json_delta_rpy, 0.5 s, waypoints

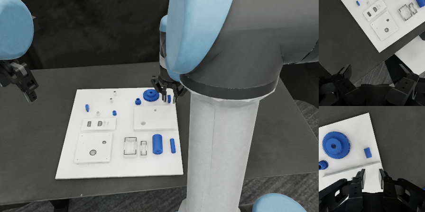R 504 -130 68, 0 1 -100, -36 -93 -1, 26. L 331 250 321, 2 0 -100, -66 -75 -1, 85. Camera -130 2 726, 67 -10 -74, -15 -99 0

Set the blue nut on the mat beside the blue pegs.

{"right": {"position": {"x": 48.7, "y": 112.0, "z": -11.7}, "rotation": {"roll": 0.0, "pitch": 0.3, "yaw": 0.0}}, "left": {"position": {"x": 0.0, "y": 0.0, "z": -0.1}}}
